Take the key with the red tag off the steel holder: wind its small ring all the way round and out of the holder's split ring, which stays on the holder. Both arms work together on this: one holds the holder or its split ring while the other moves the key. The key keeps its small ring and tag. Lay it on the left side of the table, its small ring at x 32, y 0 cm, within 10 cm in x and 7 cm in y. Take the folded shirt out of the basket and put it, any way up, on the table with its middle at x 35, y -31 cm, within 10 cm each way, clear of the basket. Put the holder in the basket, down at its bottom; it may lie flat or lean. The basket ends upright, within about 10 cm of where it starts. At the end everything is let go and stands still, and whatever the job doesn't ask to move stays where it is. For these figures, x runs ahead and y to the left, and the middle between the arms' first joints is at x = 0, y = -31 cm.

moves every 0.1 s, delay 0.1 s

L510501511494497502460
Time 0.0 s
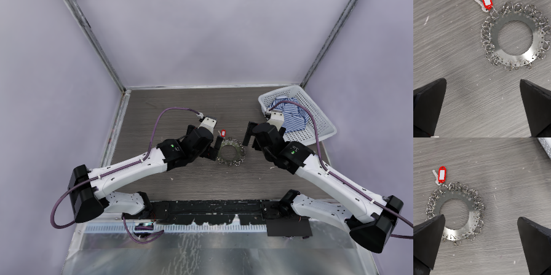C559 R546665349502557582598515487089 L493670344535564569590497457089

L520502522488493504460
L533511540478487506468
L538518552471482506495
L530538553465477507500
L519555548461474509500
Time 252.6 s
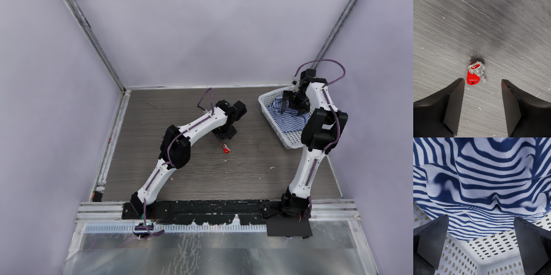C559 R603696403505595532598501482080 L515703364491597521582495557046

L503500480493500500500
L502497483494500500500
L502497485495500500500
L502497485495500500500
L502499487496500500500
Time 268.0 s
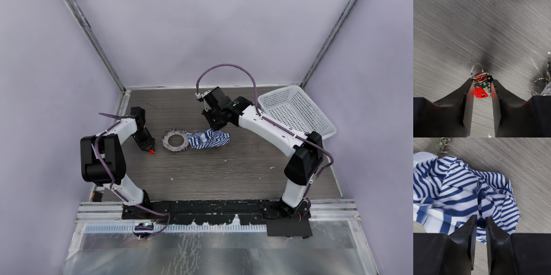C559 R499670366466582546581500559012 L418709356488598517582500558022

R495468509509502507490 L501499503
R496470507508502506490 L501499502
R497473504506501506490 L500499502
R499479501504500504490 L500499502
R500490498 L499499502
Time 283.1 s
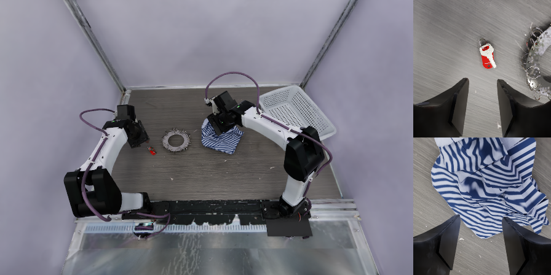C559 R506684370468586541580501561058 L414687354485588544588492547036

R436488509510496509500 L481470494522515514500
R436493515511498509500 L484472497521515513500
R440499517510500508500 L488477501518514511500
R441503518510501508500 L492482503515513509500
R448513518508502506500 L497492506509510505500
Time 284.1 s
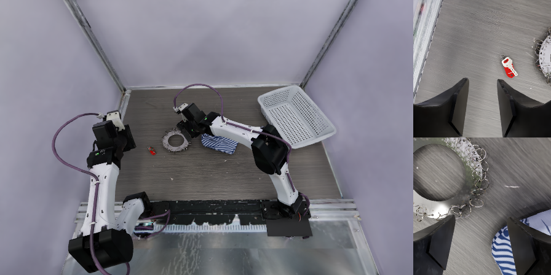C559 R471695373456577546572501569064 L405671349479564574596499528036

R480502512505503504500 L502506507
R485496510505503504500 L501504504
R489493509504503503500 L501502503
R491492508504503503500 L500500501
R492493507503503502500
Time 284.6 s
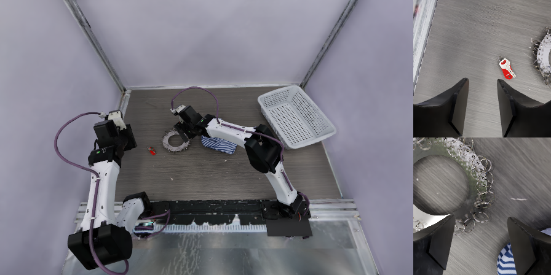C559 R467699374455576547572501569064 L406672351481564574597498526036

R492494507503503502500
R493496506502503502500
R496499503
hold
hold
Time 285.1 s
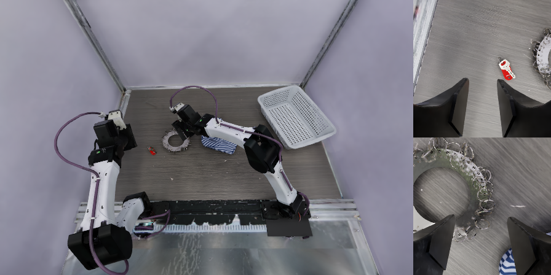C559 R465697376454573550574501567064 L406672351481564575597498526036

hold
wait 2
R494511504500499500493
R488523508500500500493
R485534510500500499495
R486541509
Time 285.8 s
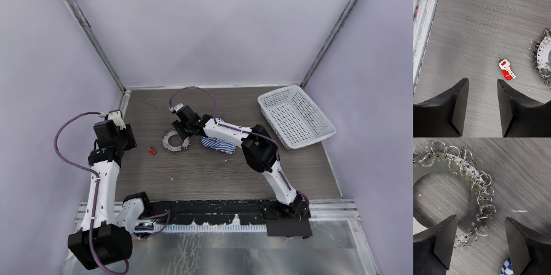C559 R463700378454573550575501567058 L406672351481564575597498526036

R491527505
R494509504
R495494503502499502500
R498497501
R499498500
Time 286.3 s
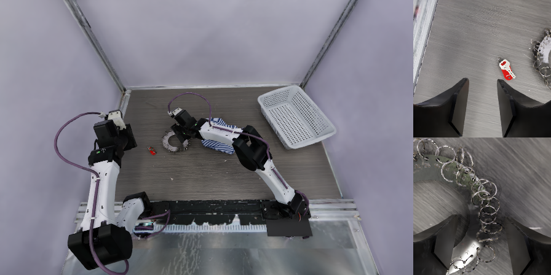C559 R460709379455574550575500567058 L406672351481564575597498526036

hold
hold
R500502500
R500505500
R500508499
R501512499
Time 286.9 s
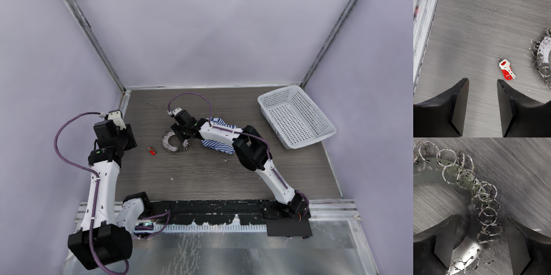C559 R460709380455573551575500567058 L406672351481564575597498526036

R502513498
R503513497
R504513496
R505513496
R505512496
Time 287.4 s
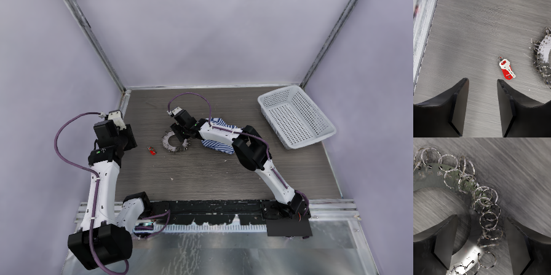C559 R459709381453572551575501567058 L406672351481564574597498526036

R505512496
R505512496
R504510496
R503507497
R503506497
R503506497499500499460
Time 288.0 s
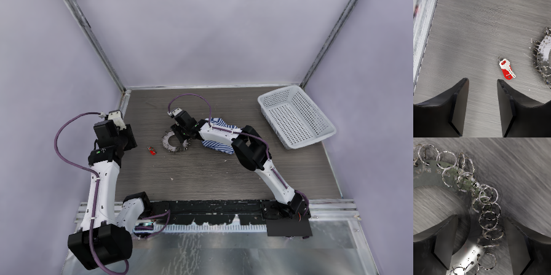C559 R459710380454572551574500567058 L406672351481564574597498526036

R504506497498500498460
R504506496498500498460
R507508495497500497466
R506508496497500497466
R506508496497500497466
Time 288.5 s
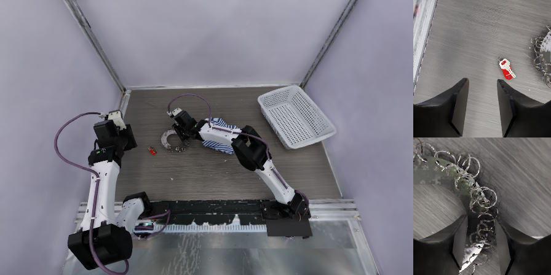C559 R458710381452571552574501567035 L406672351481564574597498526036

R506508496497500497490
R506508496497500497490
R506508496497500497490
R506508496497500497490
R506508496497500497490
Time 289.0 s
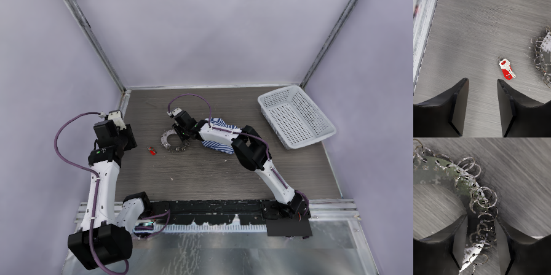C559 R458710381452571552574501567035 L406672351481564574597498526036

R506508496497500497490
R506508496497500497490
R506508496497500497490
R506508496497500497490
R506508496497500497490
R506508496497500497490
R510498494498500498490
R514487493
R519473491499500499490
R523458490500501500490
